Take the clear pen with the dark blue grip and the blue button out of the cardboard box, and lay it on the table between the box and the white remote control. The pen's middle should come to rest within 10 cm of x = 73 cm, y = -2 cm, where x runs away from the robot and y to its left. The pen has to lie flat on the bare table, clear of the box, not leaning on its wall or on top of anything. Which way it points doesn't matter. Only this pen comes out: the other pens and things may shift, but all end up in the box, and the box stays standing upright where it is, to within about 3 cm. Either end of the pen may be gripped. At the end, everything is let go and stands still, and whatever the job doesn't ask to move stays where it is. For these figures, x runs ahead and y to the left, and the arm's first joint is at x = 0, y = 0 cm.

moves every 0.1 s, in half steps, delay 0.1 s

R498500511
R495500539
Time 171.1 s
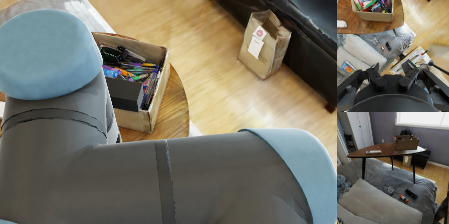C560 R477623289499600498598500479085

R490500583500504500500
R484506635
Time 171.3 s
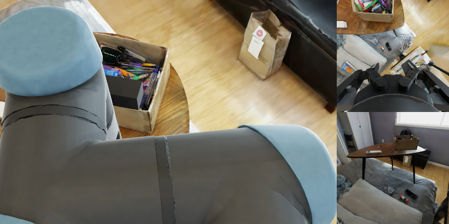C560 R477623291499600498598500479085

R479518686501508498500
R472536731501510498500
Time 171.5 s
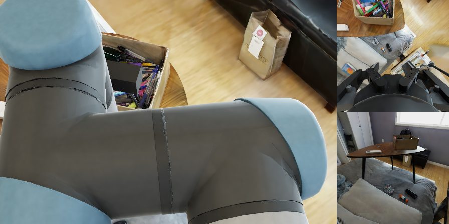C560 R476623298499600498598500478085

R468562761501512498500
R474556709501508498500
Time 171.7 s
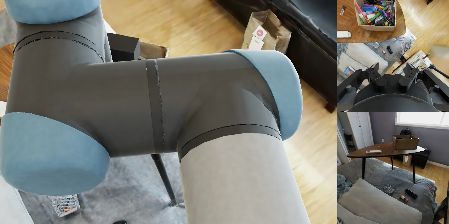C560 R475624311500600499597500477085

R472578717500508500500
R472598717502508501500
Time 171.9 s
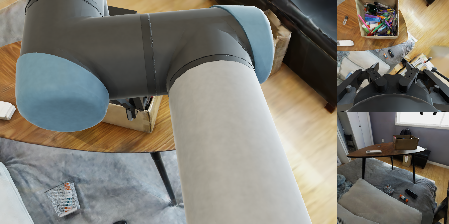C560 R473628325500600499597500474085

R470618723502510501500
R477600673502508501500
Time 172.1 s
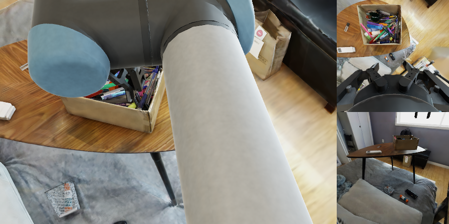C560 R472633338500600499596500473085

R478606660501508498500
R480598633500506500500
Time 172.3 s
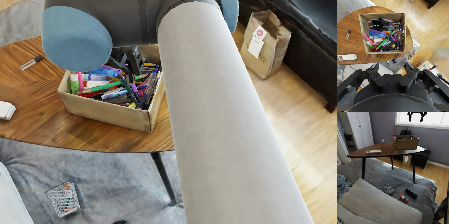C560 R470639350500600500596500471085

R482584606
R489560573
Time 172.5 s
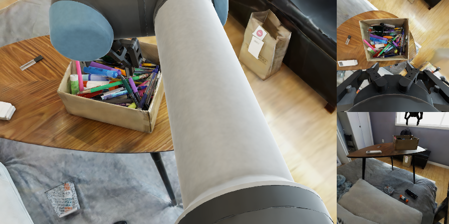C560 R469645359500600500595500470085

R492540544
R495522523
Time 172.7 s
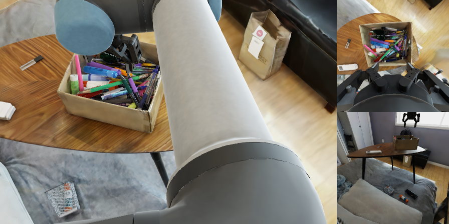C560 R468649364500600500595500469085

R497512510
R498508503
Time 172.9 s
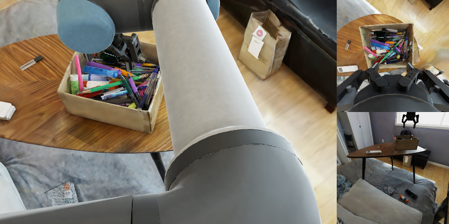C560 R468650366500600500595500469085

R497506501
R498504499
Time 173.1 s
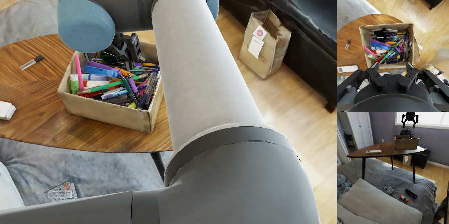C560 R468651366500600500595500469085

hold
hold
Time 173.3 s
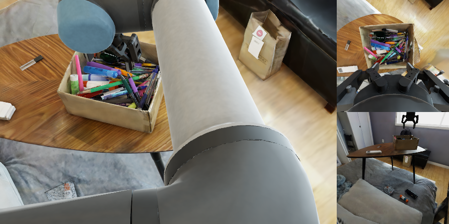C560 R468651366500600500595500469085

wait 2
R507508504495504492500
R523528516488510474500
R545552534477518449500
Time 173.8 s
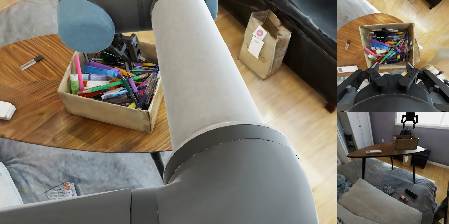C560 R468651366501600499595499468085

R562570552469522423500
R570576566468522406500
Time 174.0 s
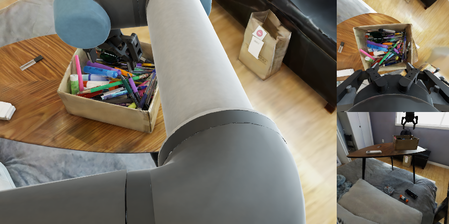C560 R470654368509599495593490466085

R567570571472518403500
R552554562480512418500
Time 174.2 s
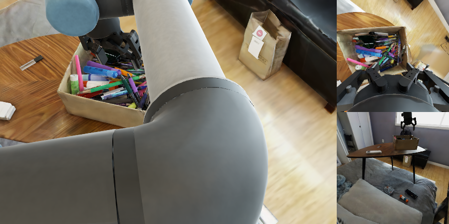C560 R474659371527595487588470462085

R534534544489506442500
R520520529494502464500
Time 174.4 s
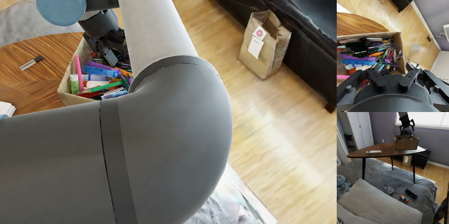C560 R478663375543588481579453462085

R510510515497500482500
R505504508499500490500
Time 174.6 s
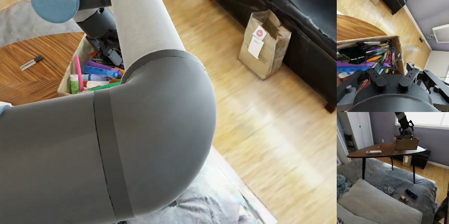C560 R479664377551584479574445462085

R503502502
hold
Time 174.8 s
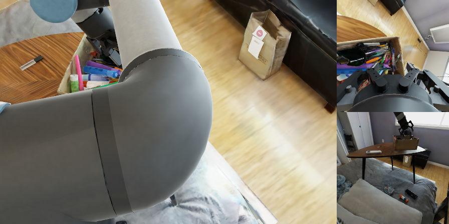C560 R479665378553582479573443462085

hold
hold
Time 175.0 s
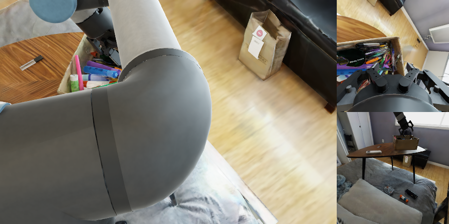C560 R479665378554582479573443462085

hold
hold
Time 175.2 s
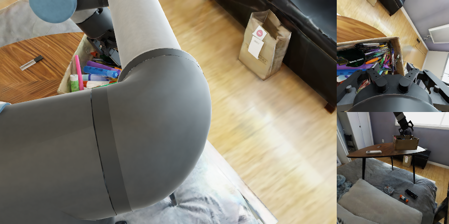C560 R480665378554582479572442462085

R508502510499500502460
R516508517499500502460
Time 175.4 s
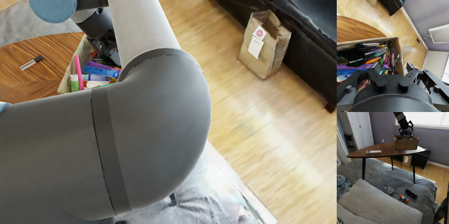C560 R480665378554582479572442462085

R520510521500500500460
R525516524
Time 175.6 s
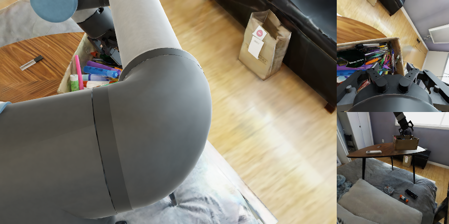C560 R480665379554582479573443462080

R529518525500500500460
R530520523500500500460
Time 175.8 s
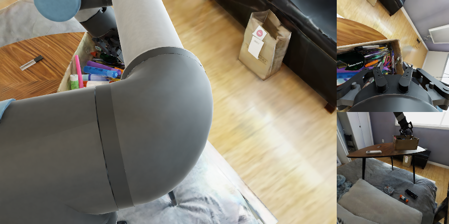C560 R482666380554582479573442462054

R530522520500500500472
R527522517500500500475
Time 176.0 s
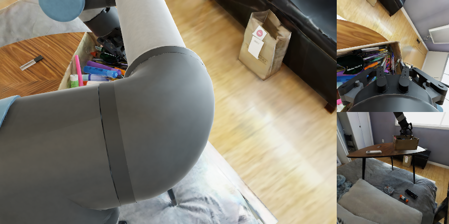C560 R483667381554582479573442463041

R525522513500500500482
R524522510500500500494
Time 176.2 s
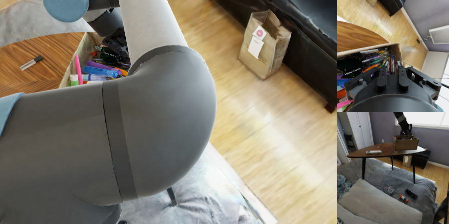C560 R485668382554582479573442463023

R521522504
R520522502
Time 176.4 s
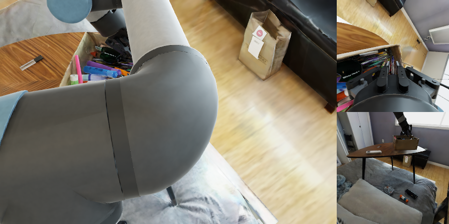C560 R486669383554582479573442463019

R517522499
R515520498
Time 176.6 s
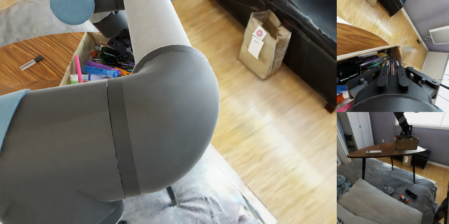C560 R487670383554582479573442463019

R515518498
R514518497
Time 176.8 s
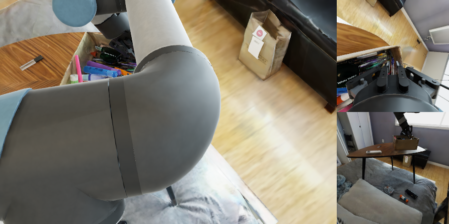C560 R488671383554582479573442463019

R513516498
R511514497
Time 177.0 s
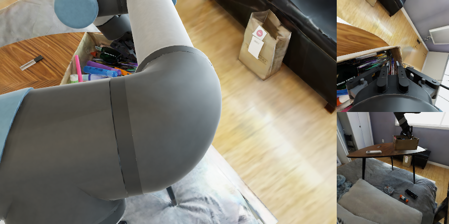C560 R488672383554582479573442463019

R508512498
R508512498
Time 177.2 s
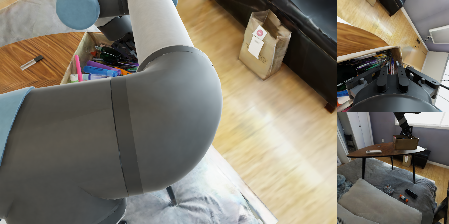C560 R489673383554582479573442463019

R508512498
R509512496
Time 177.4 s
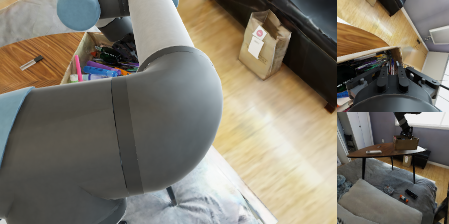C560 R489673383554582479573442463019

R508512495
R508510495
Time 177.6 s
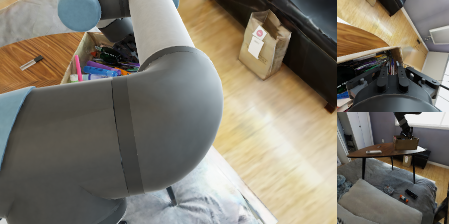C560 R490674383554582479573442463019

R507510497
R507510497
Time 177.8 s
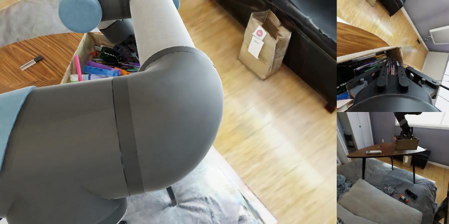C560 R490674383554582479573442463019

R508508498
R508510498
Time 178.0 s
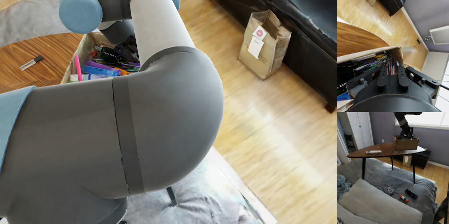C560 R490675383554582479573442463019

R508510498
R509510496
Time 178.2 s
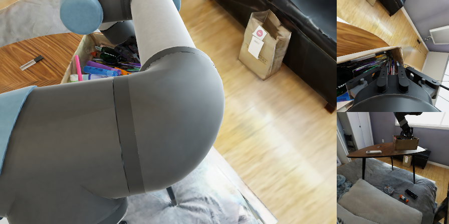C560 R490675383554582479573442463019

R507510497
R507508497
